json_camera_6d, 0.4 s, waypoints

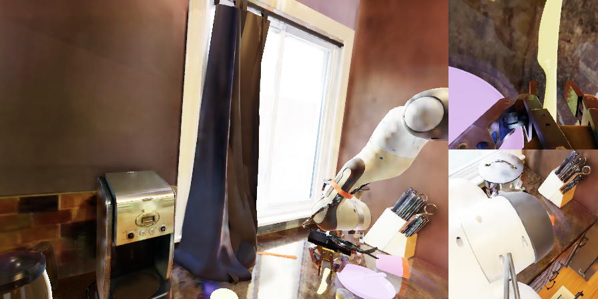R 385 474 824, -8 99 8, -81 -11 58, 35. Camera 538, 8 -99 -10
{"arm": {"position": [0.385, 0.474, 0.824], "rotation": [-0.582, 0.020, -0.813, -0.810, -0.111, 0.576], "gripper": 0.035}}

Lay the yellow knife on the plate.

{"arm": {"position": [0.384, 0.480, 0.831], "rotation": [-0.581, 0.035, -0.813, -0.810, -0.118, 0.574], "gripper": 0.035}}
